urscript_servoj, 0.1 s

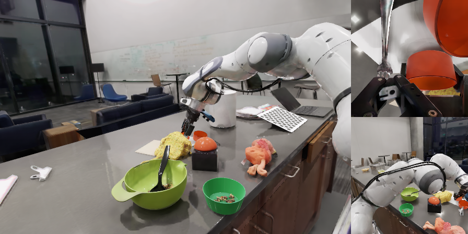R joints -32 51 18 -73 16 127 -87, 760 -179 21, 24 37 -90, -83 56 1, 61. Camera 34 493 401, 73 -63 -26, -67 -74 -6
servoj([-0.5643, 0.8861, 0.3161, -1.2754, 0.2716, 2.2209, -1.5232])
rq_move(78)

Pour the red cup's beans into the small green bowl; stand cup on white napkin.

servoj([-0.5710, 0.8858, 0.3226, -1.2778, 0.2759, 2.2251, -1.5259])
rq_move(193)
